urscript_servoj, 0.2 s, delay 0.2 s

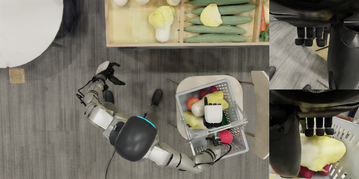R joints -18 -65 44 49 -57 -33 -56, 248 -282 310, 6 43 -90, 78 54 31, 89, tips -60 56 186, -64 160 191, -53 90 120, -71 98 115, -89 105 108. L joints -5 22 -19 63 -4 -17 5, 154 192 154, 36 -70 -61, -59 -68 43, 107, tips -27 -42 191, -29 -165 198, -30 -90 129, -51 -94 125, -70 -101 123. Camera 232 105 1731, -7 -2 -100, 54 -84 -2
servoj([-0.3149, -1.1350, 0.7600, 0.8475, -0.9920, -0.5745, -0.9777]) # right
rq_move(37) # right
set_thumb([-0.060, 0.056, 0.186]) # right
set_index([-0.064, 0.160, 0.191]) # right
set_middle([-0.053, 0.090, 0.120]) # right
set_ring([-0.071, 0.098, 0.115]) # right
set_little([-0.089, 0.105, 0.108]) # right
servoj([-0.0891, 0.3797, -0.3282, 1.0992, -0.0743, -0.3018, 0.0946]) # left
rq_move(0) # left
set_thumb([-0.027, -0.042, 0.191]) # left
set_index([-0.029, -0.165, 0.198]) # left
set_middle([-0.030, -0.090, 0.129]) # left
set_ring([-0.051, -0.094, 0.125]) # left
set_little([-0.070, -0.101, 0.123]) # left

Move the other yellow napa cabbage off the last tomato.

servoj([-0.3056, -1.1413, 0.7574, 0.8231, -0.9916, -0.5513, -0.9602]) # right
rq_move(209) # right
set_thumb([-0.060, 0.064, 0.185]) # right
set_index([-0.065, 0.146, 0.190]) # right
